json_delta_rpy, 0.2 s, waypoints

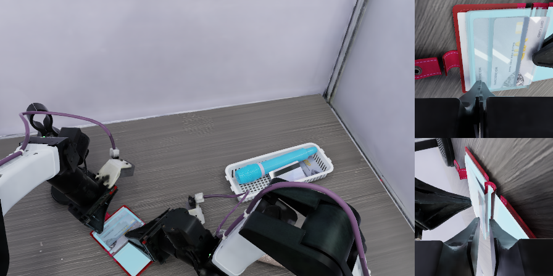R 348 89 21, 70 57 -44, -34 -28 -90, 10. L 388 163 25, -4 -37 -93, -78 -57 26, 0. Camera -41 5 741, 67 -14 -73, -20 -98 1

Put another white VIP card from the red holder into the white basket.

{"right": {"position": {"x": -1.0, "y": -1.0, "z": -1.1}, "rotation": {"roll": -0.2, "pitch": 0.1, "yaw": 0.1}, "grip": 0.13}, "left": {"position": {"x": 1.3, "y": 2.9, "z": -15.1}, "rotation": {"roll": 0.4, "pitch": 1.1, "yaw": 0.0}}}
